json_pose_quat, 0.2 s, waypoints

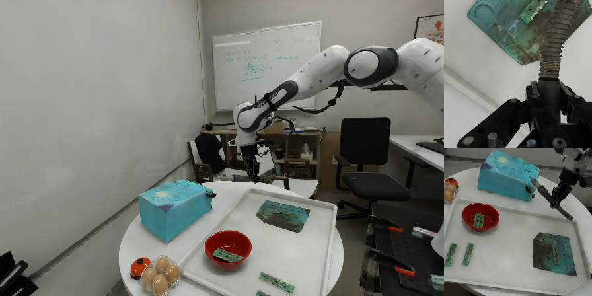R 654 -98 179, -22 11 -97, -68 70 23, 25. Camera 302 740 590, 50 -82 -27, -86 -51 -5
{"arm": {"position": [0.654, -0.098, 0.179], "rotation": [0.083, 0.379, -0.917, -0.092], "gripper": 0.025}}

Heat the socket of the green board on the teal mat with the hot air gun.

{"arm": {"position": [0.701, -0.086, 0.168], "rotation": [-0.021, 0.441, -0.893, -0.089], "gripper": 0.000}}
